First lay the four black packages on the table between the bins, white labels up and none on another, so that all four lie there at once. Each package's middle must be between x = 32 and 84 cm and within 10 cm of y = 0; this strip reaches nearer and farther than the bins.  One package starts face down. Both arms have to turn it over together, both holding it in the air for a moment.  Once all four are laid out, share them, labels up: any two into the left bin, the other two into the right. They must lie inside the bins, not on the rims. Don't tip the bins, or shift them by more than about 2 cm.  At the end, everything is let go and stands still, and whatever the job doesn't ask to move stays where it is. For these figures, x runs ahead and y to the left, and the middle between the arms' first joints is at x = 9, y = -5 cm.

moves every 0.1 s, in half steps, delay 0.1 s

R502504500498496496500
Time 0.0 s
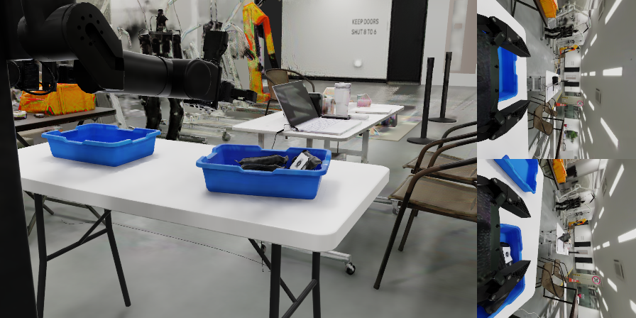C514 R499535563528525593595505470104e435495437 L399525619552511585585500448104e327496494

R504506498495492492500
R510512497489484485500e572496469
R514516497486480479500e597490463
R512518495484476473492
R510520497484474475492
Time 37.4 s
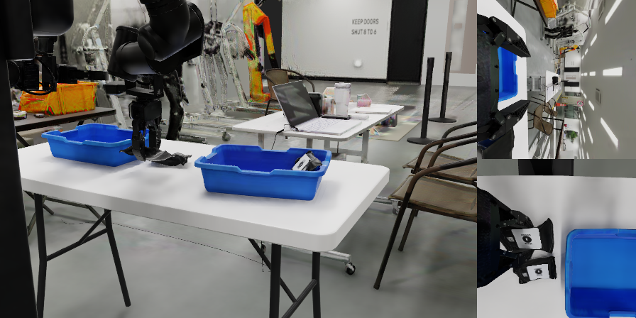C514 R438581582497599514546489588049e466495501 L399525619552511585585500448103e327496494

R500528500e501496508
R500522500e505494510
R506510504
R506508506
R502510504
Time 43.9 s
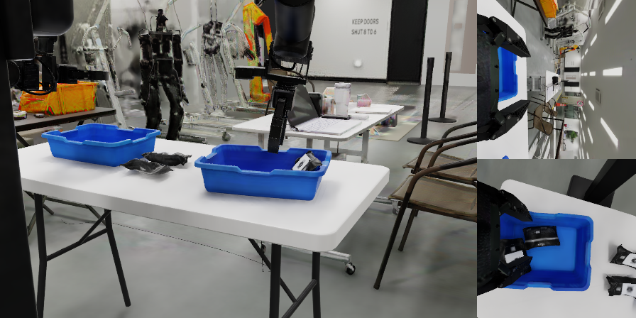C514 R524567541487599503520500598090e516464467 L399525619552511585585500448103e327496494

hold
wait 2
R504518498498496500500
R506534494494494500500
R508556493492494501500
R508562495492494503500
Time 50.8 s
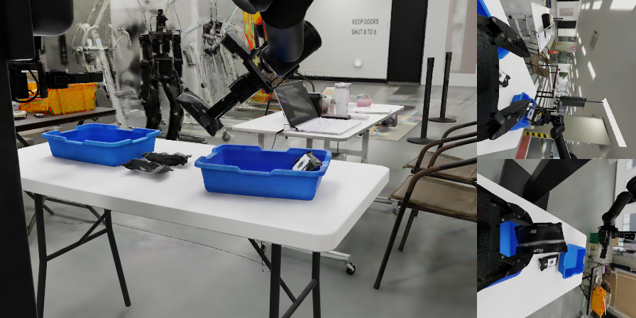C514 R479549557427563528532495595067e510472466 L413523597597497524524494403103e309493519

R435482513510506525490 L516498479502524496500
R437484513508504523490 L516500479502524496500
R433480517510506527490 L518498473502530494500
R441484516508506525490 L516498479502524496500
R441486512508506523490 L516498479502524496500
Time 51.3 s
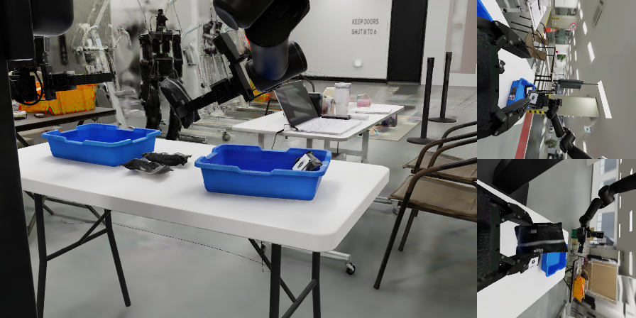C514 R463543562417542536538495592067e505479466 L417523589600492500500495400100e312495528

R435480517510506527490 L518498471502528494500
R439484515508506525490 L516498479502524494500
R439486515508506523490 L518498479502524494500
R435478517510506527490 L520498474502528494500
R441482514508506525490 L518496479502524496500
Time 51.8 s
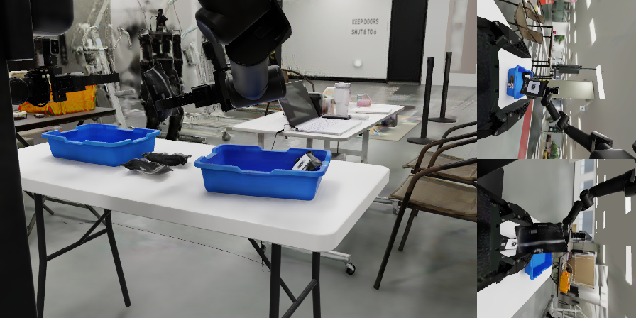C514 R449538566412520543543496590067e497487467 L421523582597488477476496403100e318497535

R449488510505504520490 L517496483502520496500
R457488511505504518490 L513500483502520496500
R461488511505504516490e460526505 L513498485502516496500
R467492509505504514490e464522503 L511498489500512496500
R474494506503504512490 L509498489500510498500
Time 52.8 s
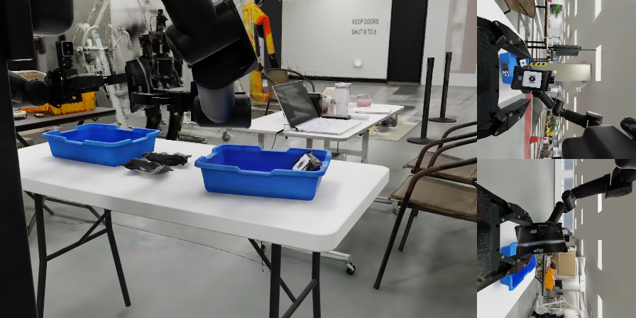C514 R435533571413497549549499587067e484495470 L425522576588484455454499411100e328499544

R480494503503500508490 L506500494500506498500
R484498501500500506490 L506500496
R492500501
Le497496510
Le497496510
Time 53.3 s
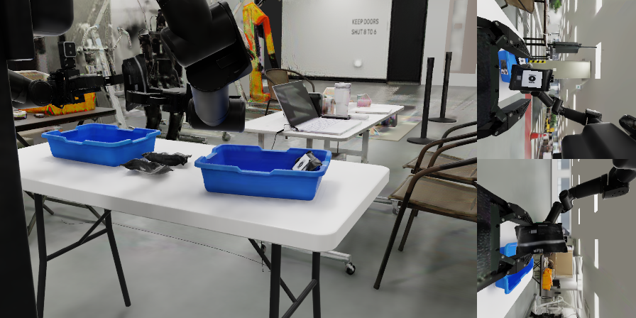C514 R432532571413494549549500587067e482496471 L426522575586483452452500413100e330500545

hold
hold
hold
L510500493506506500500
L521500484510510499500
L533496479510510497500
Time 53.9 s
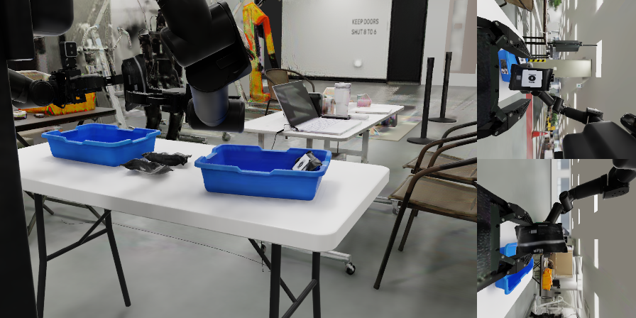C514 R432532571413493549549500587067e482496471 L427523574585485450449502414100e330499546

L534496477508508497500
L531498480506506498500
L525496484
L513498491
L511498491e497496508
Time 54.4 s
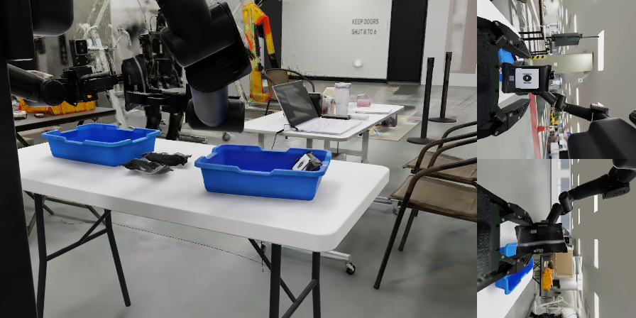C514 R432532571413493549549500587067e482496471 L434522570582486445445507417100e335500548

L513498489e497496508
L511498487
L511498489
L511498491
L513498489
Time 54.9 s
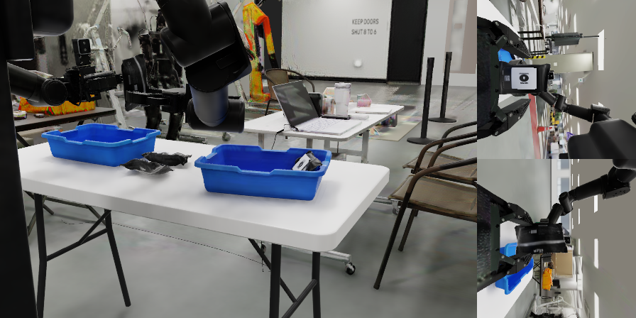C514 R432532571413493549549500587067e482496471 L436522568582486445445507417100e334500548

L509498491500502500460
L504500494500502500460
L502500498500500500460
L502500498500500500467
L502498498500500500479
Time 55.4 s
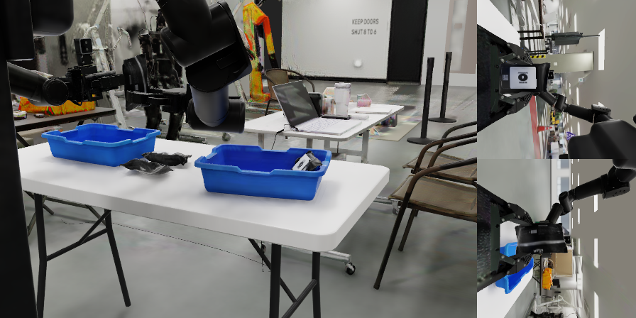C514 R432532571413493549549500587067e482496470 L437522567582487444445507417066e335500548

R496500498 L502498498500500500480
R496500498 L502498498500500498480
hold
hold
hold
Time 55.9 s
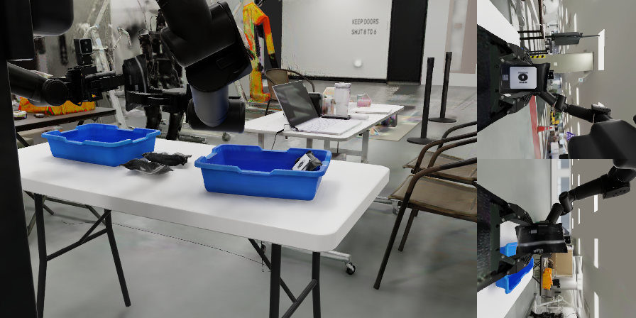C514 R432532571413493549549500587067e482496470 L437522567582486444445507417065e335500548

hold
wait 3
R498500500500500500530
R498500500500500500530
R498500500500500500526
R502500500500500500511
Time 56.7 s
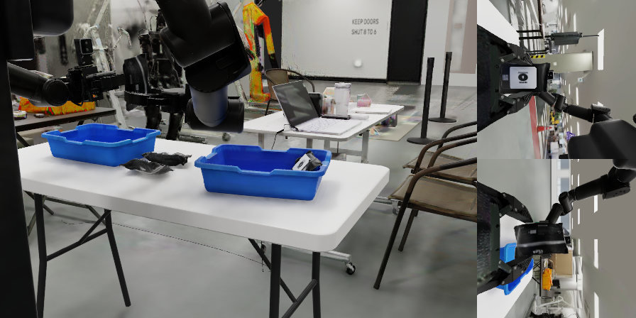C514 R431532571413493549549500587090e482496470 L438521566582486444445507417065e335500548

hold
hold
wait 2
R519502491 L481506511500500502490
R535502483 L464510523502500504490
R556508478498504496500 L464520523507498512490
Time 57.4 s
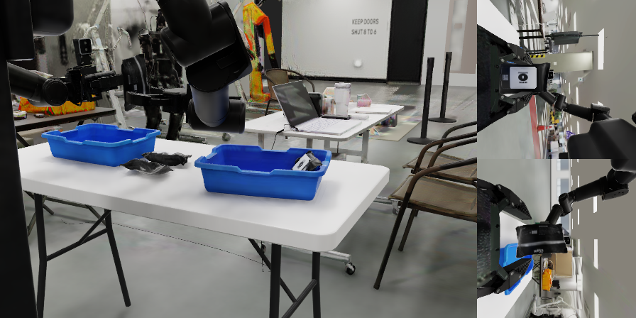C514 R433532570413493548549500587097e483496470 L436522567582487444444507417065e334500548

R564512473495508492500 L471524514511498519490
R562510473495508492500 L474524506511498519490
R561516481491514487500 L478528498514498523490
R565522489486520477500 L481534493516498531490
R567524487484522473500 L479534490519498533490
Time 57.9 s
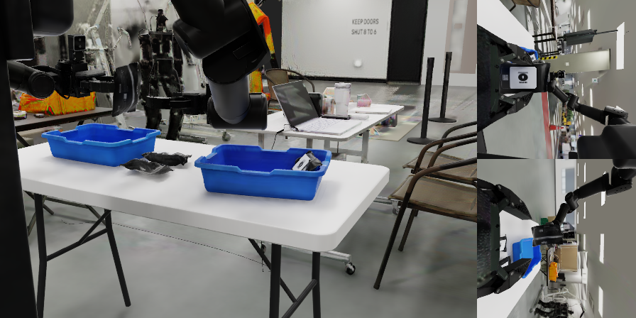C514 R449536565418504557557501582097e490491462 L429528571584508446445506417065e324495551

R565522487484522473500 L479534488518498531490
R561522487482522475500 L479536486519500533490
R563522487482522475500 L481536487519500533490
R563522487484522473500e525456454 L481534487518498531490
R563522487484522473500e521458458 L481536485517498533490
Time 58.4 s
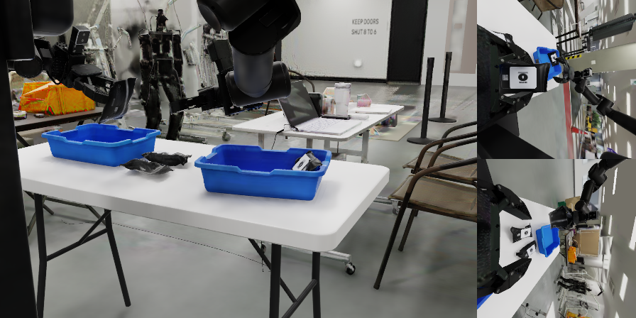C514 R466542564435531570573497569097e501479449 L424538570578541452446505416065e311487553

R561520489484522475500 L479534486517500533490
R561522489484522475500 L481532485518500531490
R561520489484522475500 L483532489520498531490
R561520489482522473500 L483532487518498531490
R562520491482522473500 L483530487518500531490
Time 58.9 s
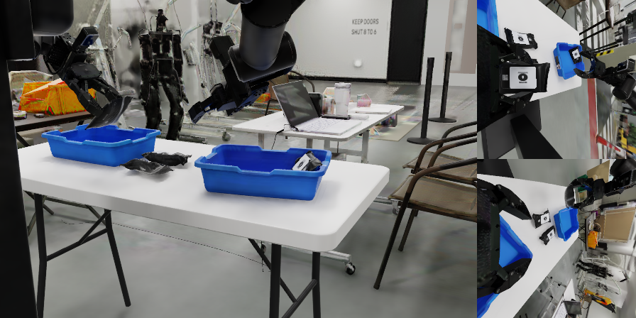C514 R483549561461555574584488553097e506470442 L419548568562569463447503415065e307481555

R560518493484522475500 L483532489519500533490
R560518493484522475500 L485530487518498531490
R562518493484522475500 L489530485518498531490
R562514497486522475500 L487532483516500531490
R562514499486522475500 L491530483516500531490
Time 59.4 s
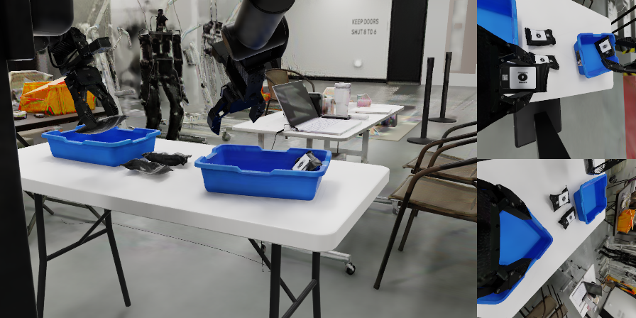C514 R500555558492572569589475537097e509466442 L413557568539590479449502414065e312483559

R560514501486522475500 L487532485516500531490
R560514501486522475500 L489532481516500531490
R558514502486522475505 L487552487516500529490
R556514504486522475505e479546536 L489568485514502527490
R533508508493512486500e482534525 L487550489507500517490
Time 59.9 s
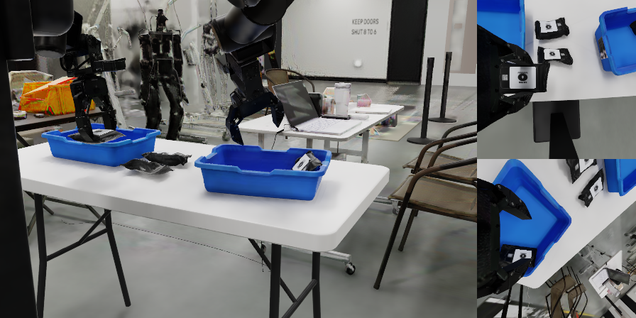C514 R518561556523580555588459524098e507472447 L409567566514599495450502414065e326489564

R529508506493512488500 L495550492503500508490e514522475
R544510499491516483500 L498558502e503524464
R538510503493514484500 L495564492
R520506504495508492500 L496536496
R522506502495508490500 L498528496
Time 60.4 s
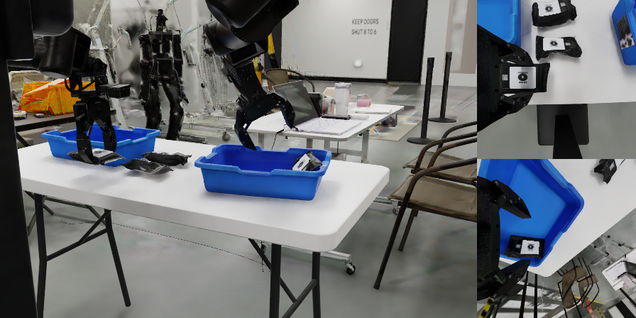C514 R526564555538580546585450517102e503479454 L408580566508600497449502414065e331493559

R528506502495510488500 L502530498
R524508502493510490500 L500534496
R522506502495508490500 L500528496
R518502505497506492500 L500522496
R514504501496504494500 L500518496
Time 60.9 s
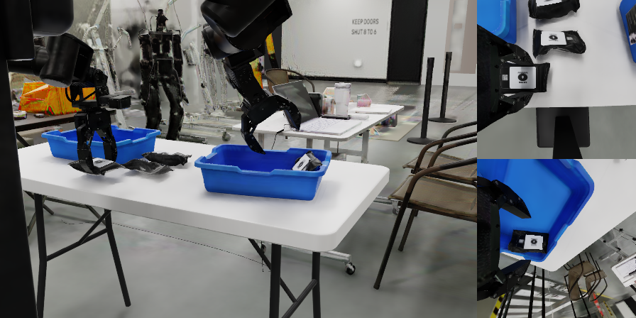C514 R532566555548579538581443514102e501483459 L408586566508600497450502414065e331495557

R514502501498504494500 L500516498
R514502503498504494500 L500516498
R512504501498506494500 L500516496
R510500503498504496500 L502514496
R504500502 L502508496500500500528
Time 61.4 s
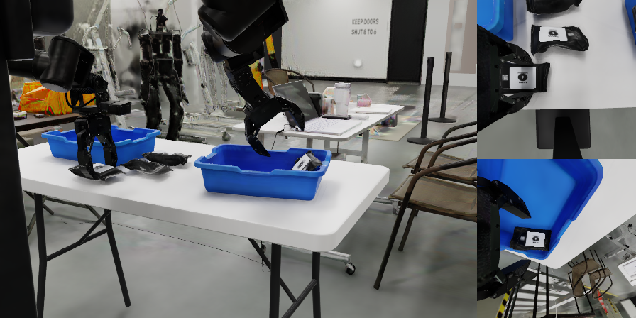C514 R535567554553578534579440512102e500484462 L408590566508600497450502414065e332496556

R504498502 L502504496500500500528
L500502496500500500523
L500502496500500500510
hold
hold
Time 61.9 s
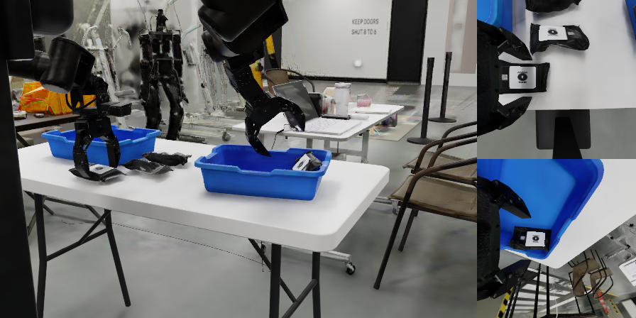C514 R536567555553578533579440512102e500484463 L408590566508600497450502414092e332496556

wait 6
R506510504 L500484500
R515518507502502500500 L500470500
R523532510502502502500 L498446504
R529540514502502504500 L495430508
R525530508 L499446508
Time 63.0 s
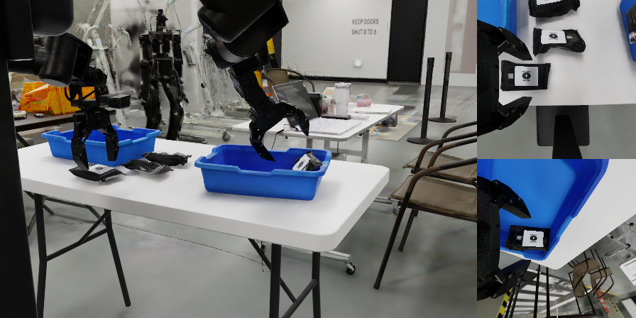C514 R539571556553578534580441511102e499485465 L408583565507600497450501413092e330494557

R523528506 L483456515495500492500
R523534508 L462454523491500489500
R522534502 L458456533495498488500
R518526503 L464466529495498488500
R514522503 L466474523493498490500
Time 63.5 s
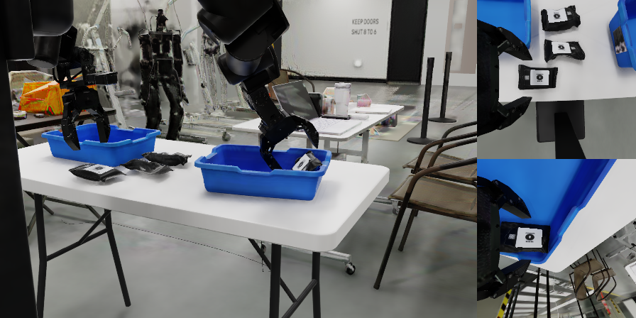C514 R546579558553578534580441510102e499485469 L402572569515599492450501414092e319487560

R512518503 L464478527495498492500
R508516501 L473482520495498492500
R504510502 L481488515
R504510502 L485490513498500496500
R504508504 L487490509
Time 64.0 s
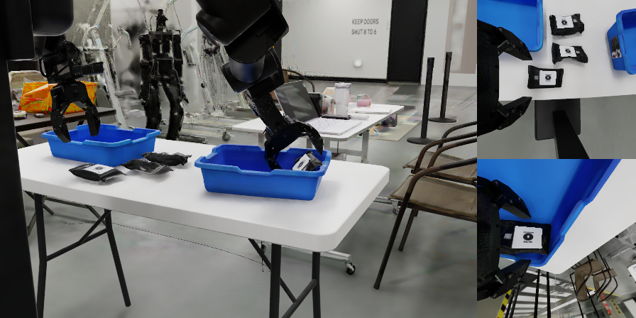C514 R548583558553578534580441510102e498486471 L395568572521597488451500413092e309481559

R504508502 L483492513500498496500
R504508502 L489492509
R504508502 L487492509498500498500
R498506500500502502477 L494494506
R490502497502502502477 L496498506
